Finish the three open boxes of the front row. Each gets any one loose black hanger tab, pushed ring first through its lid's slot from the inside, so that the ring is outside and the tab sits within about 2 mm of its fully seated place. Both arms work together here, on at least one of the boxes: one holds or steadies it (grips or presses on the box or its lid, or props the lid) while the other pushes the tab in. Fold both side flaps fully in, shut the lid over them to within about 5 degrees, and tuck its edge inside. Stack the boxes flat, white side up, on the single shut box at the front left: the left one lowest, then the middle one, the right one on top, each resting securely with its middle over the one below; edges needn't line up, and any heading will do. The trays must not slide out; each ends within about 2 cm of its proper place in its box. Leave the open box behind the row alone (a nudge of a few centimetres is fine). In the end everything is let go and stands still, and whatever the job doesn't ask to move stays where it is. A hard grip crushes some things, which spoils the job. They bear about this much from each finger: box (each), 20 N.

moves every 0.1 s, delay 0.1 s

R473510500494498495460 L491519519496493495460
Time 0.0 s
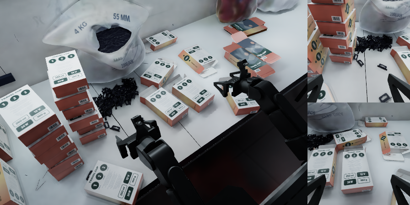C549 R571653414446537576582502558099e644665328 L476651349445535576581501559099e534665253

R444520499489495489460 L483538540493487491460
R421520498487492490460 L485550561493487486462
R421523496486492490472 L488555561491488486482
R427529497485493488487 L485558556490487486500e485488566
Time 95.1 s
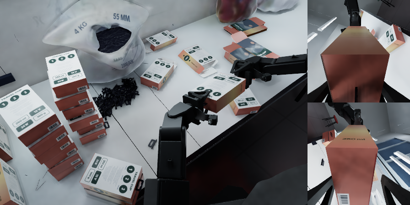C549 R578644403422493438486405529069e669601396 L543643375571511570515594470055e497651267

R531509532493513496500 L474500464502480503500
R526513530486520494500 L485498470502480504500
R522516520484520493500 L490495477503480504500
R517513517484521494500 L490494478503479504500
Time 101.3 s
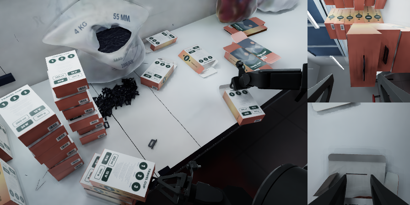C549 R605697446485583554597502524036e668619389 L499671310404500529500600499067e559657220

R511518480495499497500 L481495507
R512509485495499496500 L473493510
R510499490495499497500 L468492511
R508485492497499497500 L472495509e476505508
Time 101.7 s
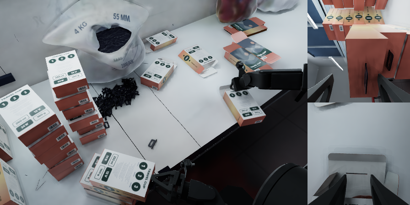C549 R605697444485585550597502525036e669617389 L491670313405500530500600500067e554658222

R508471497 L475497507e478504507
R507464490505499497500 L478498507
R508462482510500496500 L481498506
R507477461511498494500 L487498505
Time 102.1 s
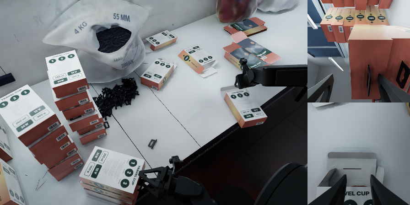C549 R609686440493584554598495521036e672614389 L483670315405500530500600500067e548660225

R509488449511497492500 L491498503
R511497441509497491500 L501499501
R509494444511498492500e498519490 L507498499
R506494449510498493500e492521492 L519498495
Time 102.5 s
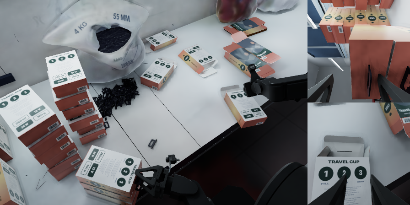C549 R616680424507570571596475515036e673618386 L482669316404499530499600500067e547660225

R501501446506498494500 L529497492
R501500458506498495500 L532499493
R512508461502503495500e510537463 L527496498503501498500
R513510478501503495500e508520477 L514493501503501499500
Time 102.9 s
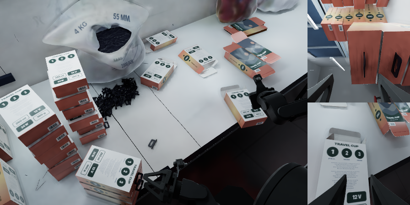C549 R615678407509563577593468515036e672628379 L490670312405499530499600498067e551658222

R508506497 L508494501
R503497506 L505494501
R501496504 L505495501
R501496504 L505496501
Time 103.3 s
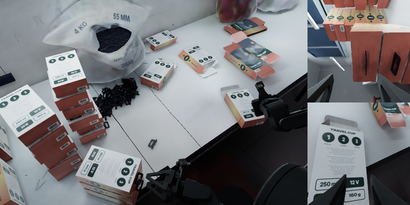C549 R617681404512563577593465514036e674632375 L490670312405499530499600499067e552658222

R501496504 L505496501
R501497503 L505497501
R501498502 L503498501
R501499501
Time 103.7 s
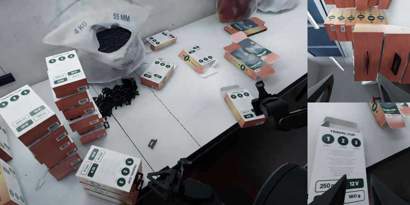C549 R617680405512563577593466513036e674632375 L492669313405499530499600500067e553658222

R502499501
hold
hold
R502501493503493491540 L510495502504502492495
R504502486506486482540 L518490503509504485495
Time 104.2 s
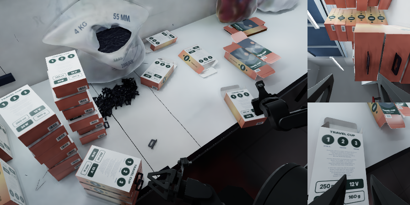C549 R615678405510558581591462516050e674632374 L493669313405505531505600501065e554658221

R510509482504484477529 L518483506513505482494
R513508482505485476510e522505477 L511485509513505481494
R513508480505485476500e524506473 L506484512513505483494
R512509479505486479500 L506487512513505482494
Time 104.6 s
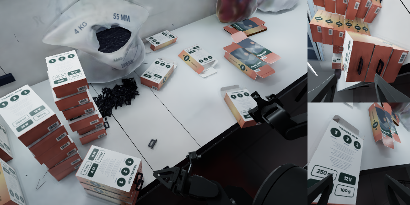C549 R618680398509548587567432530079e678633370 L500667317413527542536592516056e558657220

R507505482506484480500 L505492514513504482494
R508505483506484478500e517497485 L501494516514502483494
R512508480505484476500e521497481 L500501522514501483494
R512508478505486479500 L498504527515501483494e491510519
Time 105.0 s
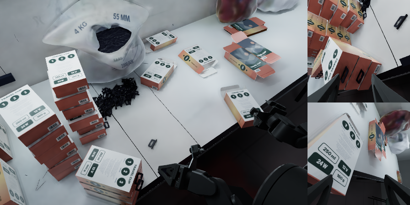C549 R619681391500538593533413535079e684633364 L505668323427543553563572528046e559658223

R508506483508485480500 L497512531514500483494e489511522
R508510485510485479500e513499485 L496521532512500484494
R509530486513490484500e506517468 L497531535512499481500
R511544488516497492500 L497534536512498481500
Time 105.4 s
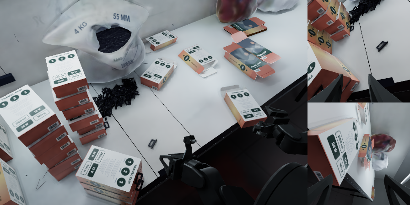C549 R620683386487521597503402521079e686635357 L506672336441548565581543541037e557662232

R504553496517501496500 L496536538512499481500e486510529
R504552505516502498500e471543459 L496538538511499481500e480509528
R504535521510502496500e480526475 L493543536507500485500
R507520529502505496500 L493548534506500487500
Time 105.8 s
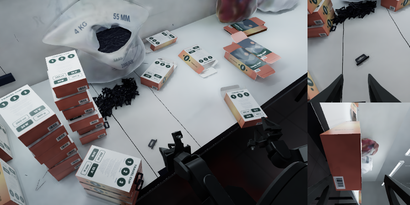C549 R619700389488499599502400499079e680646347 L507683352454548575588511547037e555665243

R503505529 L492548527503500490500
R499498531 L491547520499500494500e476504519
R501498522 L490537512498499497500e475502513
R503501514 L492531509497501500500
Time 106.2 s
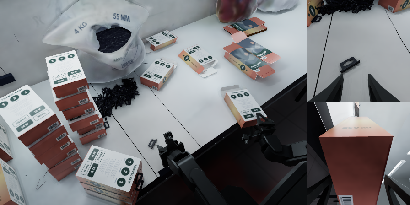C549 R618701398488499599501400499079e677649348 L505698361459549577588499548037e550666250

R503502507 L492519503
R502500503 L494512500
R502500501 L493504500
R502500501 L493504500
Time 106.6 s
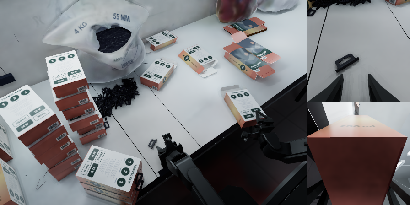C549 R618701400488499599500400499079e676648349 L505702362459549577588499548037e548667252

R502500501 L493504500
R502500501 L494503499
R502500501 L496502499
L498501499
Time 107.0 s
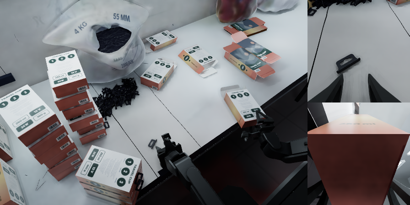C549 R619701400489499599500400499079e676648349 L504702362459550576588499548037e547667252

hold
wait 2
L496509503
L493519506
L492518505
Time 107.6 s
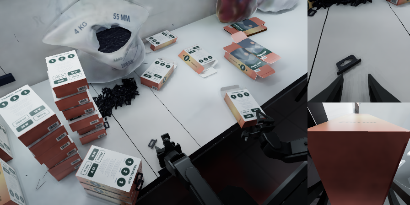C549 R619701400489499599500400499079e676648349 L502705364458548577588499548037e545667254

L493510502
L488502504e482499503
L484500507e478499506
L482501509498502503500
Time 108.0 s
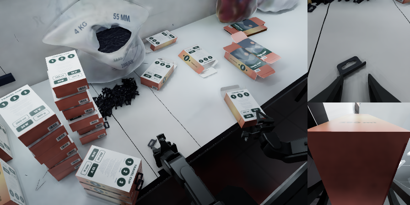C549 R619701400489499599500400499079e676648349 L497706366458549576587499548037e540667257

L488503511
L492503513
L492502514
L496502508
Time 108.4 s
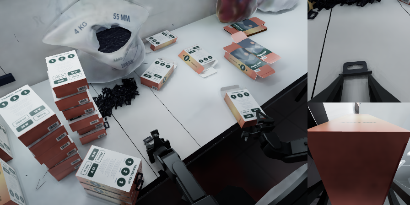C549 R619701400489499599500400499079e676648349 L492707371458549576588501548037e535666261

L501502503
L507496495
L509489491e501500486
L507480493e500500486
